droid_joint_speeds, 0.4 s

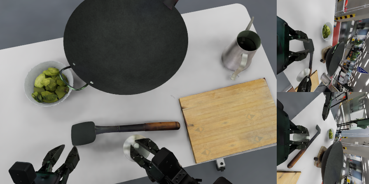R joints 21 -24 16 -148 -12 58 3, 361 -64 124, 69 46 -56, 56 -83 0, 16. L joints 21 23 3 -142 44 58 9, 395 137 121, 73 -38 -57, -29 -92 25, 35. Camera 221 -42 998, 33 -7 -94, -21 -98 0

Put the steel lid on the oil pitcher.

[0.02, 0.10, -0.41, -0.15, -0.13, 0.21, 0.05, 1.00, -0.43, -0.22, 0.26, 0.36, 0.28, 0.33, 0.12, 0.63]
